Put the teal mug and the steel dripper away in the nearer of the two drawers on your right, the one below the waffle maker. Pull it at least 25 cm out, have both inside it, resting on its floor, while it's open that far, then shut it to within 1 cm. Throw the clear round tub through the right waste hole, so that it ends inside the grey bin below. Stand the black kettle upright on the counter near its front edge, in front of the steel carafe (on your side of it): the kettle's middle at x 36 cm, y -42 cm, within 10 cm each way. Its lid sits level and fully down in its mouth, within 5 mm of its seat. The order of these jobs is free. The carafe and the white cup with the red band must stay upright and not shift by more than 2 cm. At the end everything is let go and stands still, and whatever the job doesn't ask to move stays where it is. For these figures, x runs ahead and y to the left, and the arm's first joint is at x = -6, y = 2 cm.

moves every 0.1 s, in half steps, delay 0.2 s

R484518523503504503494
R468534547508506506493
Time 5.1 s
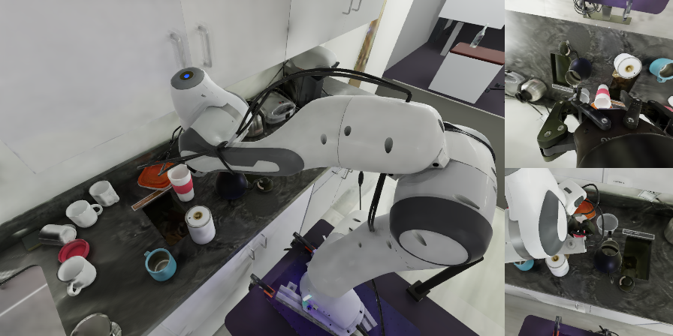C547 R464639385498596527441521422088e565566301

R445562591523514514483
R431584624537522519488
R432592627544526523482
R436590618544528525492
R447574600540528524487
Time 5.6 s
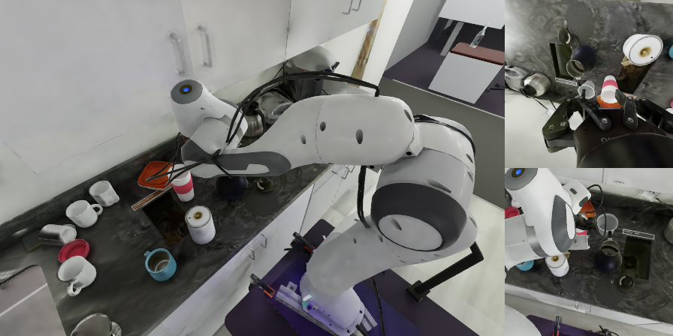C547 R457646398493591540434526429070e559566306

R454560586534530524495
R460550580529534523489
R458544580527538521494
R453548590524550524487
R449556600522562525493
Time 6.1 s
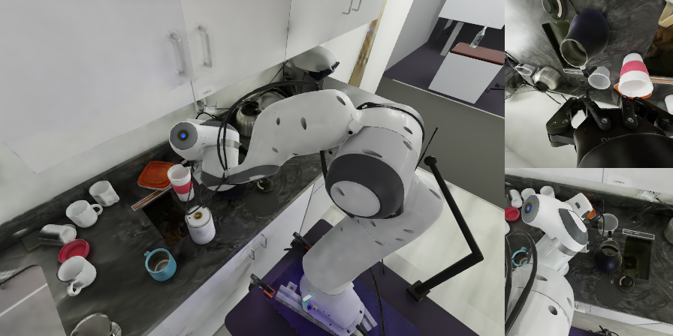C547 R449660415493577563419532451053e546566318

R447564605516576527486
R441572606512584528493
R432576603505590526492
R424578599501592525500
R412568585497586520500
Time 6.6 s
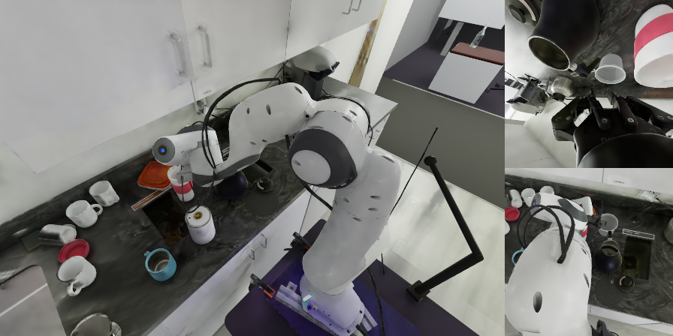C547 R444671431511570571403522493035e533574337

R404562571492580517500
R398548552491568513500
R397538540490558509500
R404532529491546507500
R413528523493540506500
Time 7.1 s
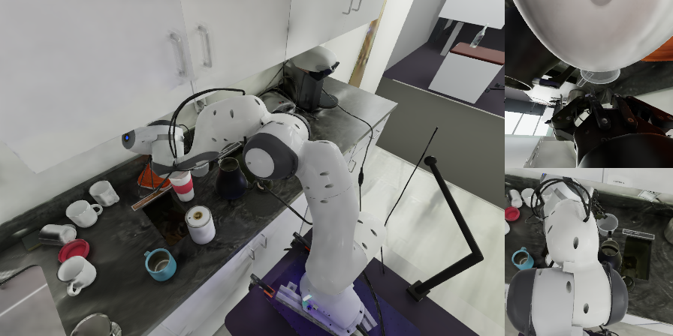C547 R431680443534573559409511539033e512595355

R432526524495532505500
R449524525497526505500
R465506524497518505500
R481494520497510505500
R490492509495506504500e477560494
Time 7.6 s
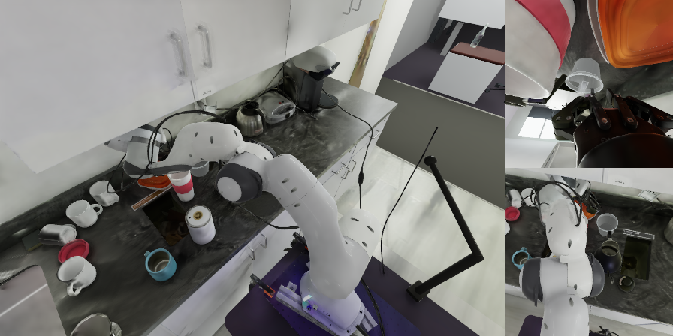C547 R419688445544575550418511556033e495620357

R498494501
R501496496
R500498494
R501498496
hold
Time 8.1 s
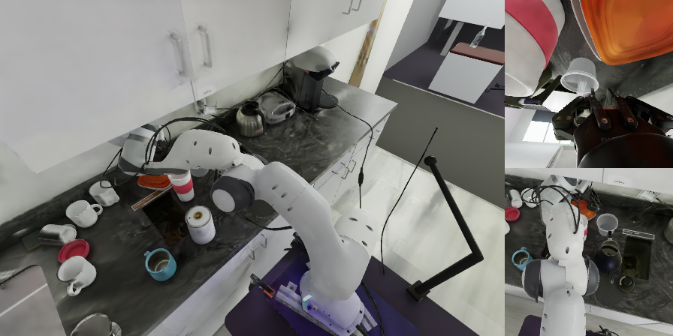C547 R417687447544576547420510559033e491630356

R501496502
R503496503
R503498503
hold
hold
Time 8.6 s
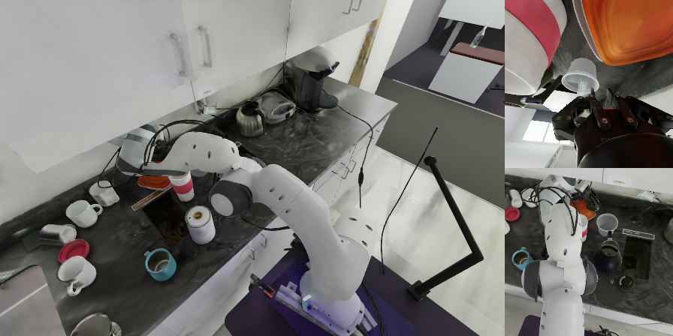C547 R417687447545576546420511559033e490632356

hold
R510518512
R517534524
R524548533
R526554538
R526556538
R524554535
R521550529
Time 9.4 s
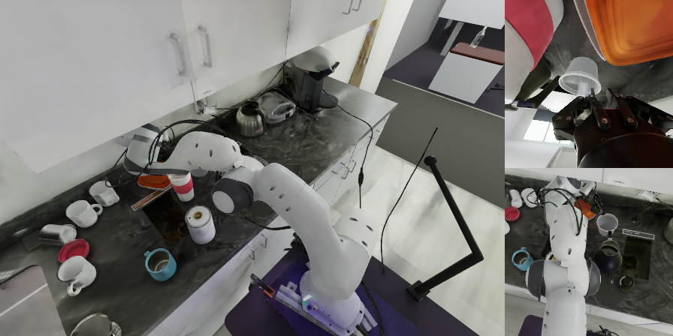C547 R421693451546576545421513559033e491633358

R520546526505498503500
R515538516507500502500
R500500500500500500500
R500500500
hold
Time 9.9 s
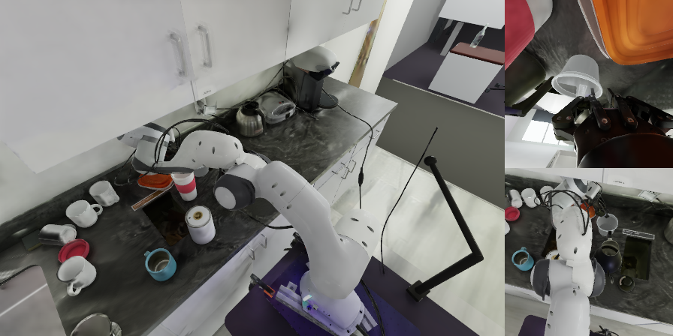C547 R424697455546577544420513559033e493633361

hold
R500500500491510511500
R500500500481518520500
R501502504475524528500
R500506508473524530500
R501518512477520527500
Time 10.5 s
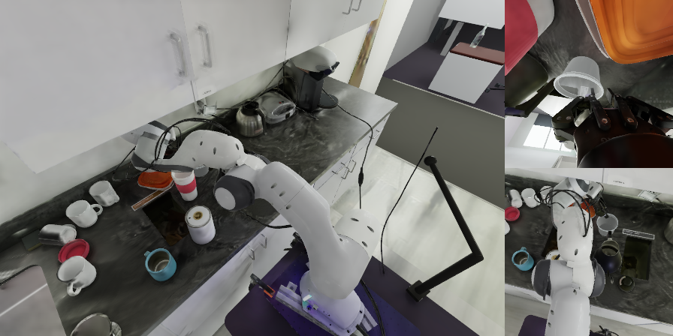C547 R424697454544581538423513562033e493635361

R503522512479514521500
R503526510482510516500
R500528508483508513500
R498524509488506510500
R498520513492504509500
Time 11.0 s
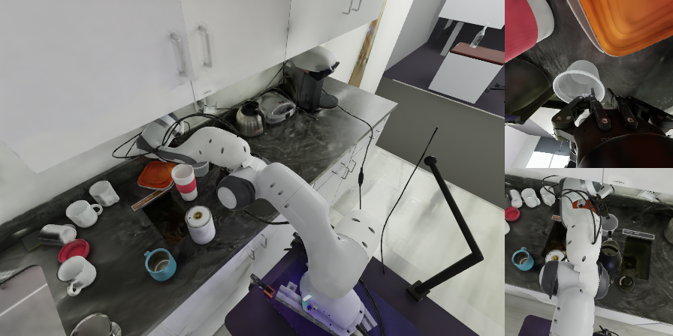C547 R426699455535591523428511568033e495640365

R494512514495502505500
R493508512
R491504513499502502467
R491504513501502502467
R495504512499502502470
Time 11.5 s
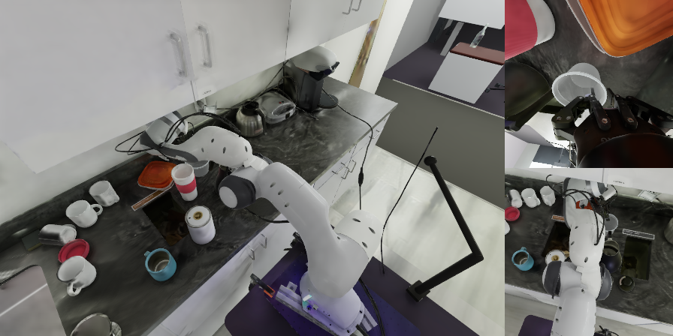C547 R427701455532593518429511569032e496641366

R496502509498502501479
R499500504498502499489
hold
hold
hold
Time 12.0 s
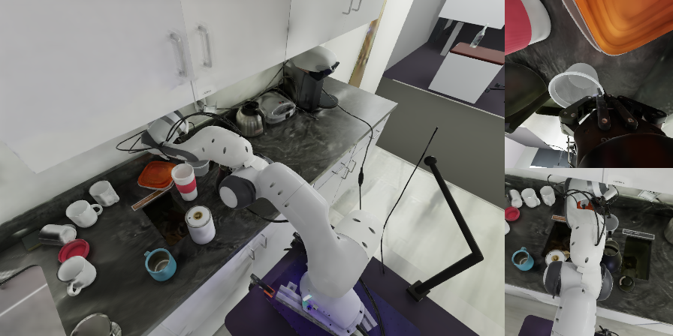C547 R426702457530594518429509569004e496642366

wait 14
R501490502502500501497
R501482504
R502478501505500505497
R505464505509500508497e548360513
R512452505511500509497e560328514
R523460502508504506497e566312519
R543470504503510503497e578296532
R557480509499512502497e591286551
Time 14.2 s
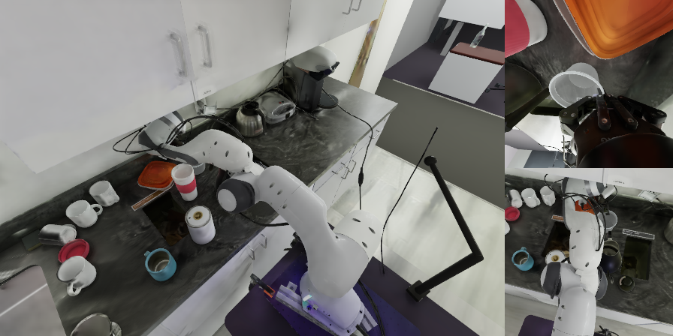C547 R421698457525594523425504566004e494646363

R563490509496514501497e605284568
R560498506494512500497e615286584
R556500501493512498497e624294598
R549500496493510498497e629306609
R544498494493508498497e633322616
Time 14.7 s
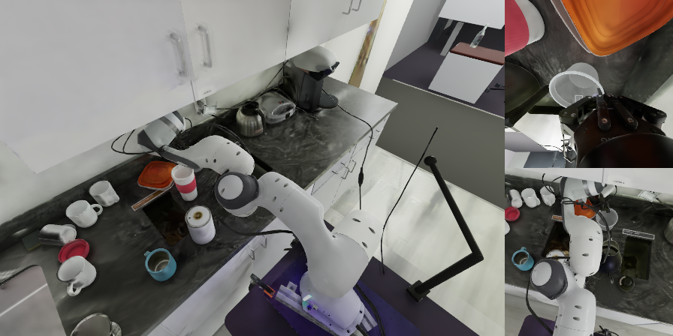C547 R421695458523594526426499567004e488643355

R541496490493508496497e634340620
R538496489493506496497e632360620
R535498486493506496497e628380620
R535498484493506496497e622400615
R532498481493504496497e614418607
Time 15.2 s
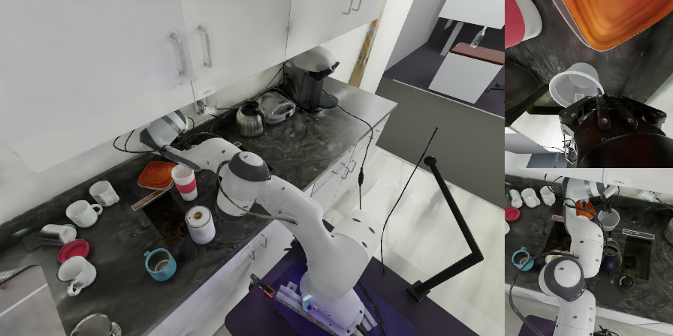C547 R423695460522594526427499568004e489632354

R529498479494504493497e605432599
R529494479494502493497e596442589
R530490481496502493497e593444586
R531486485496502493497e593444586
R532486487498504494497e593444586
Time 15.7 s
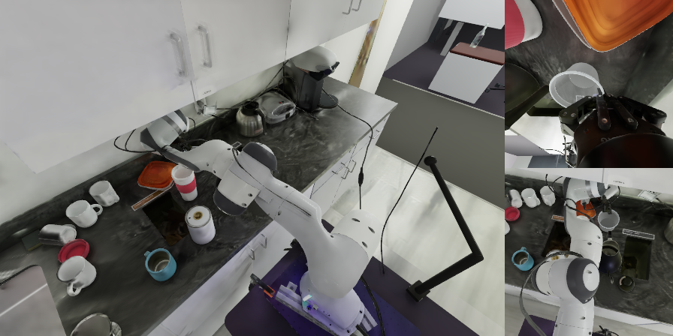C547 R423697460522595524427499569004e492627357

R528486490498504494497e591446586
R524488491e591448586
R525498493e592452588
R529512498e590458591
R532526501e591464593
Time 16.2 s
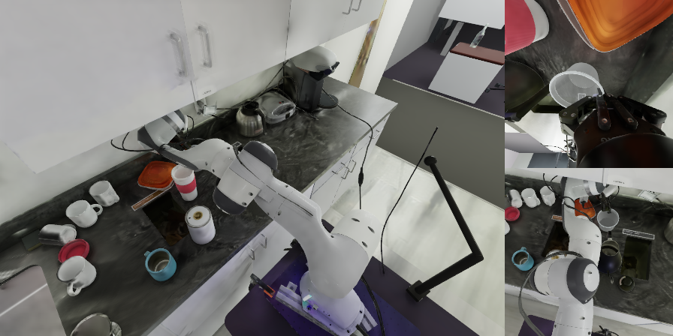C547 R424693458524594524427501569004e493625357

R533534505e591468595
R533534505e591468595
R530534504e591468595
R528532504e591468595
R528530504e591468595
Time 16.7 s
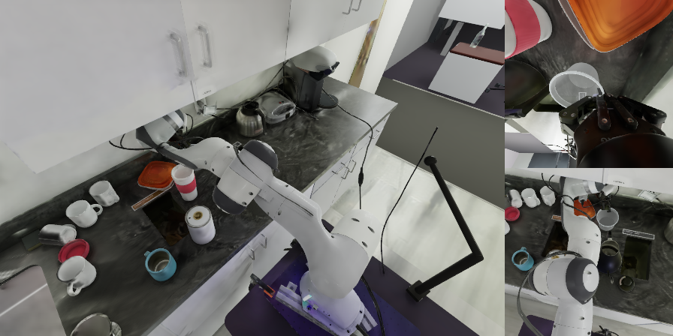C547 R424691457524594524427501569004e493624356

R526528505e591468595
R524528504e591468595
R522524504e591468595
R520522505e591468595
R520520505e591466595
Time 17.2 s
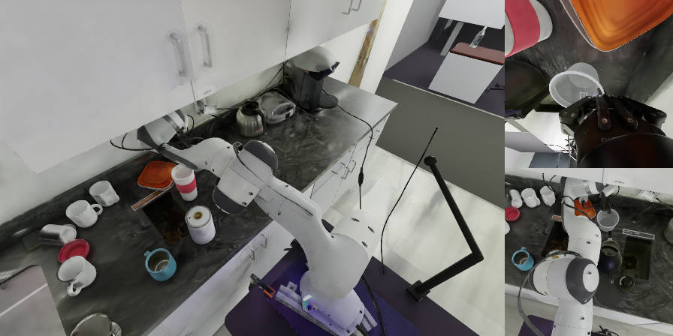C547 R425693457525594523428502569004e493624356

R518518505e591466595
R518516503e591466595
R518516503e591466593
R515516502e591466593
R515516502e591466593
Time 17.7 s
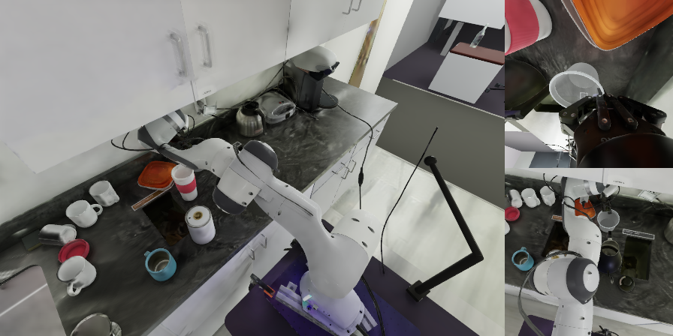C547 R425693458525594523428502569004e493625357

R515516500e591466593
R516516499e591466593
R516516499e591466593
R516518499e591466593
R516516499
R516516499
R516516499
R516516499
R516518499
R516518499e488514487
R516518498e477532477
R516516498e469550471
R512518492494504500497e464566469
R512514492494504500497e468576476
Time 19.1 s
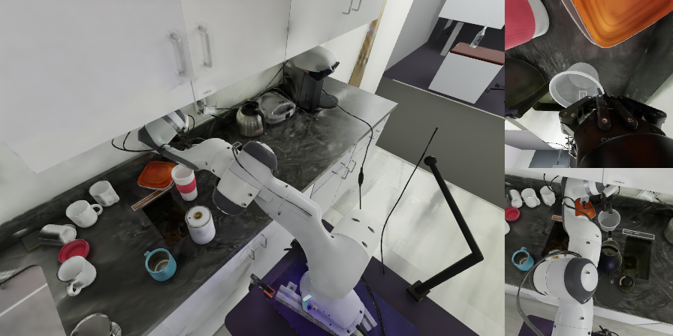C547 R426693459526593525428501569004e492626356

R515506496494506502497e475582484
R513504496496506501497e484588494
R514506498498506501497e491594505
R515510500498506499497e500598515
R518514503499506498497e510598528
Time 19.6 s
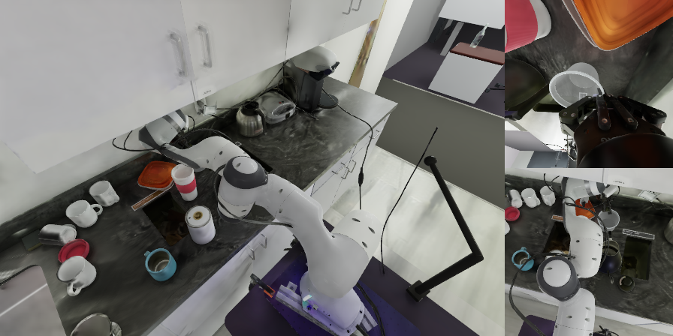C547 R425694458525594523427502568004e488636353

R518514505e521594538
R514512504e530586548
R512506505e528564540
R512502507e524542533
R513498511
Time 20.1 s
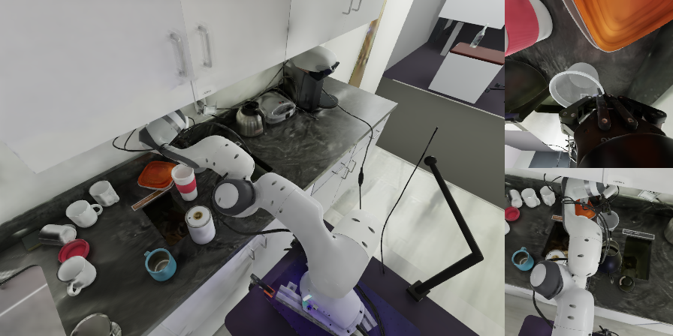C547 R425695457526594522428503569004e488648355

R515500510
R512502507
R509506504
R504508501
R501508498
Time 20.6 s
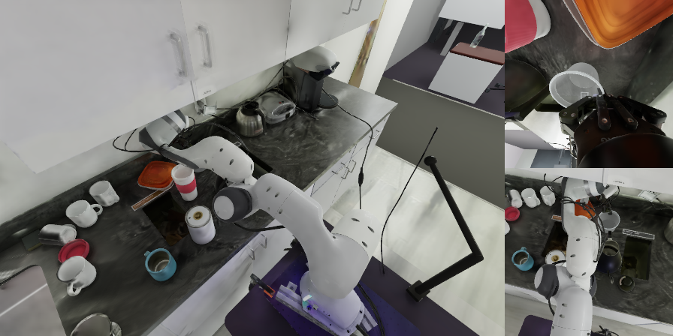C547 R427694458526593524429502570004e490653358

R498506494
R496506493
R496506493
R496508495
R496508495
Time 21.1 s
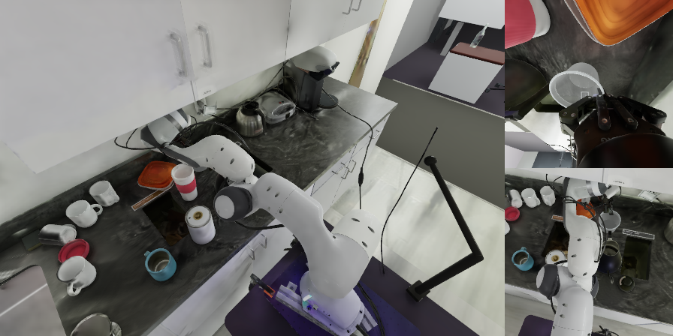C547 R427694459526594523430502571004e491653359

R496508495
R496508495
R498510494
R498512492
R498512492
R498512492
R498512492
R498512494
R498512494
R498512494
R498512494
R498512494
R499510496
R499508496
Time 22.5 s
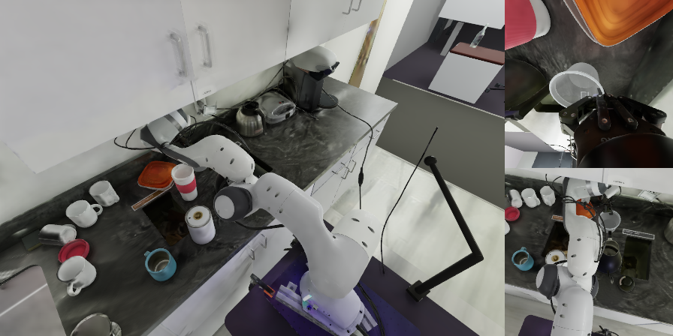C547 R427694459525594523429502571004e491653359

R499506496
R499506496
R499504498e501496504
R499500502e507484510
R499496513501500496497e515468523
R506494521504500493497e526446538
R517508522502502487497e537426550
R532538516498506480497e550406559
R557562519495512474497e565384567
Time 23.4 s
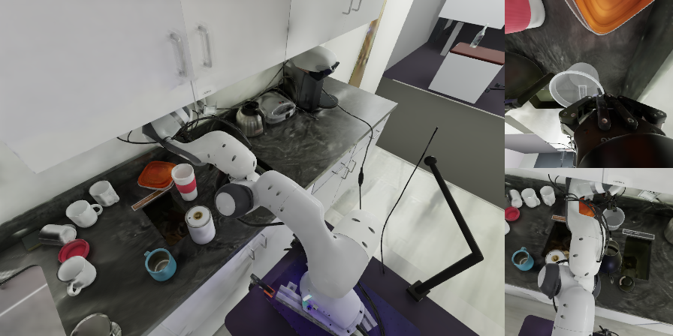C547 R430687464524594526431497572004e492650361

R590570522494516471497e581366573
R618566520494522471497e599348578
R651558519494528471497e619332581
R684562516492536473497e639320585
R710572509490542474497e657310592
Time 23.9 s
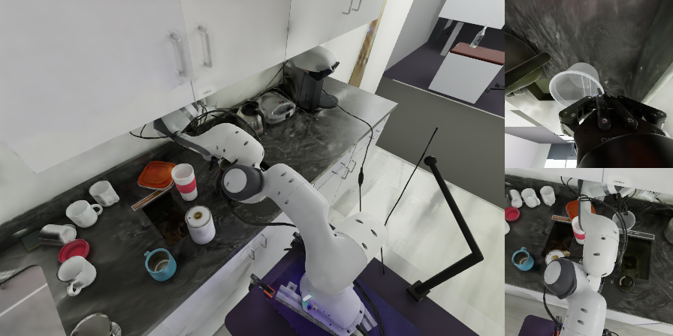C547 R443689473534591525438502578004e495643364

R718580498487542477497e675304598
R700576487488538480497e687304601
R663558481492530486497e686312599
R621538480495520491497e678324593
R584522480499512496497e670338585
